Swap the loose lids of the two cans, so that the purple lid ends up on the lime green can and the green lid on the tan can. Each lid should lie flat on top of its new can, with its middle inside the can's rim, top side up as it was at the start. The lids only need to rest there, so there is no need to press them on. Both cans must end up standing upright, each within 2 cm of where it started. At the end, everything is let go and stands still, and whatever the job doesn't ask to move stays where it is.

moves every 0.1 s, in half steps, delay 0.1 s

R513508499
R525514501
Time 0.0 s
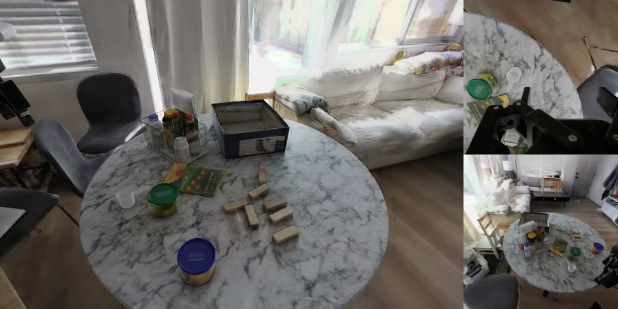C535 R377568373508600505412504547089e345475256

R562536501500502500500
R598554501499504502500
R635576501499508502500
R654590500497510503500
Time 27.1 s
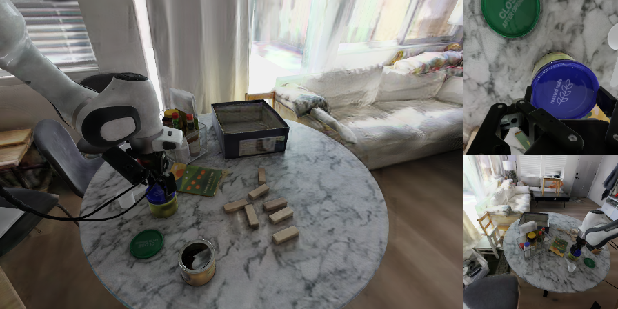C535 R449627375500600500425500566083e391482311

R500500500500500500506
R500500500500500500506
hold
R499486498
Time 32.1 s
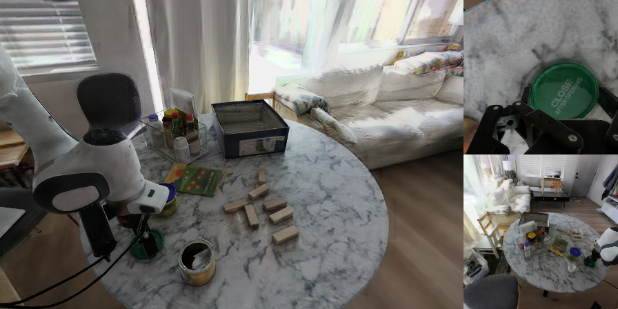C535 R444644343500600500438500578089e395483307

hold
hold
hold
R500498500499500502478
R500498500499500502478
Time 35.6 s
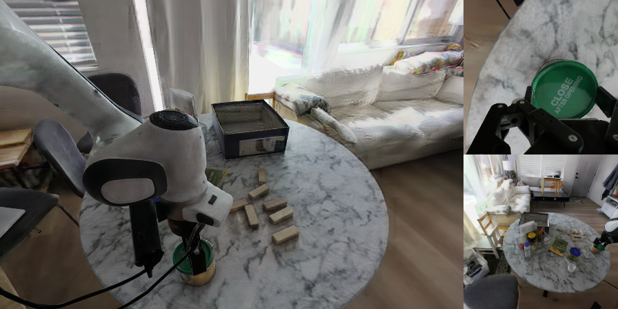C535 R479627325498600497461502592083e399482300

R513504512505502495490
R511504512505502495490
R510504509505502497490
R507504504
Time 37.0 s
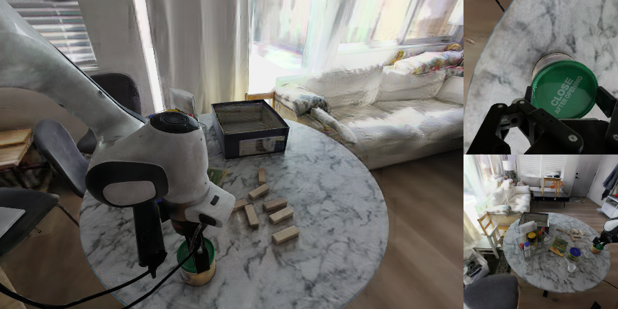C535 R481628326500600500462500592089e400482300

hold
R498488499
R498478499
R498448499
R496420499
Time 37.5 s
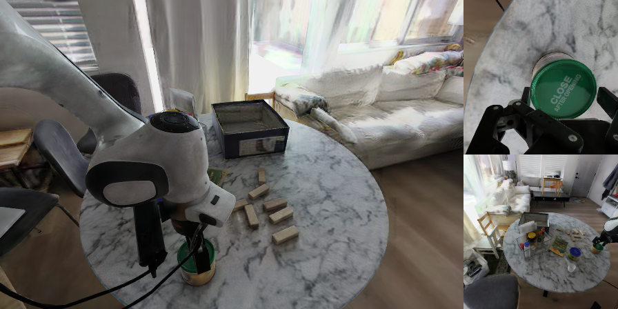C535 R482627326500600500462500592089e399482300

R493404496
R490398491
R487416488
R485438487
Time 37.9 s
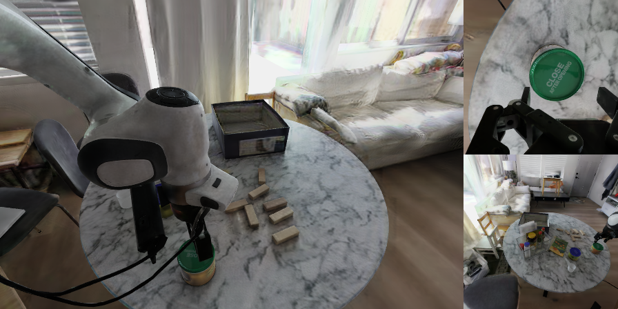C535 R483615328501600502461498592089e394478296

R485464487493502502500
R485482487493502502500
R485490487493502502500
R485492487493504502500
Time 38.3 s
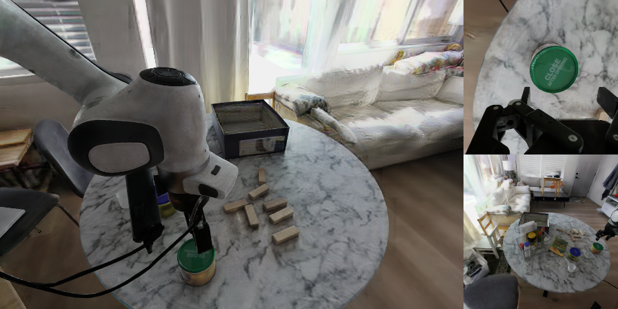C535 R483611328501600503460498592089e391477294

R485492487493504502500
R485492487493504502500
R488492490
R491492493
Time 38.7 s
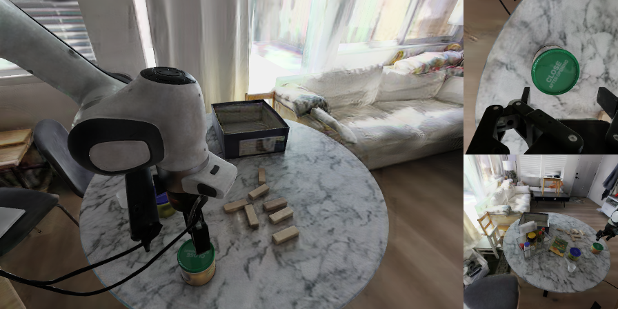C535 R482611327500600500461500592089e391477294

R493494496
R495498496
hold
hold
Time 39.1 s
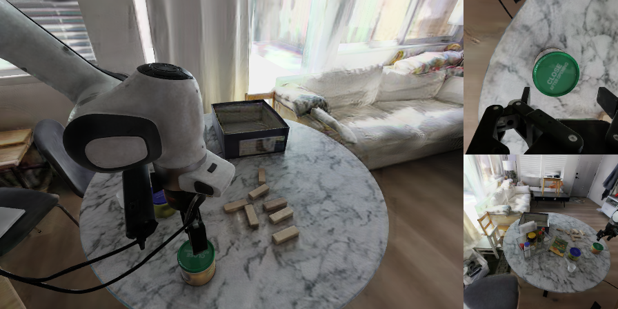C535 R481610326500600499462501593089e390476293

hold
hold
hold
hold
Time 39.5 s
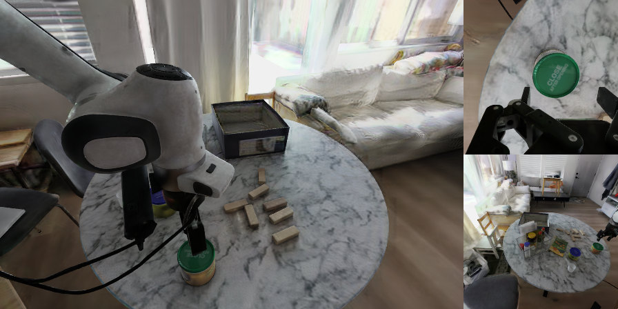C535 R481610326500600499462501593089e390476293

hold
hold
hold
hold
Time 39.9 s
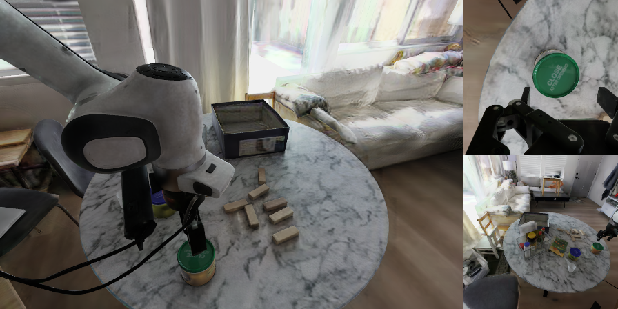C535 R481610326500600499462501593089e390476293

hold
hold
hold
hold
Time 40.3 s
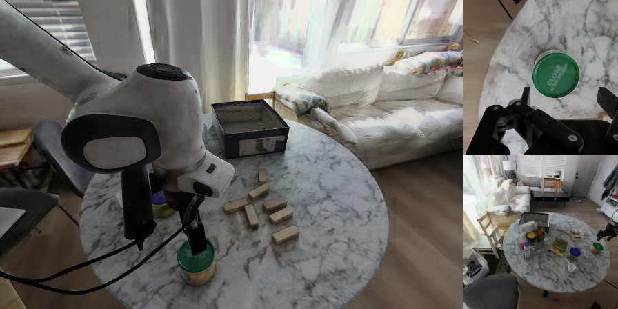C535 R481610326500600499462501593089e390476293

hold
hold
hold
hold
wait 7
done
